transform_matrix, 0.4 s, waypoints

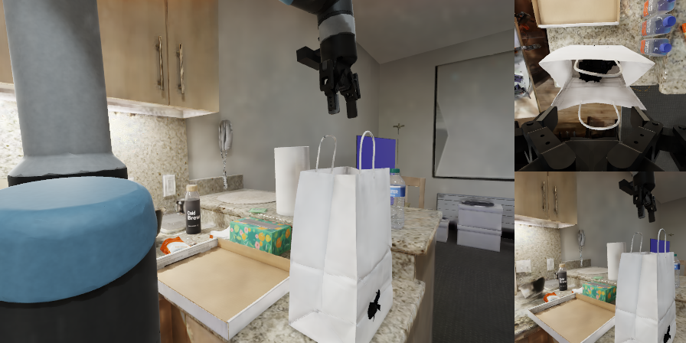R 494 -12 466, -1 -11 -99, 100 -4 -1, 85. Camera -49 -235 386, 75 66 -8, 66 -75 -2
matrix: 0.038 0.999 -0.013 0.494 0.993 -0.040 -0.108 -0.012 -0.108 -0.008 -0.994 0.466; gripper: 0.085

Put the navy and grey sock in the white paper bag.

matrix: 0.042 0.999 -0.009 0.493 0.993 -0.043 -0.110 -0.010 -0.110 -0.005 -0.994 0.486
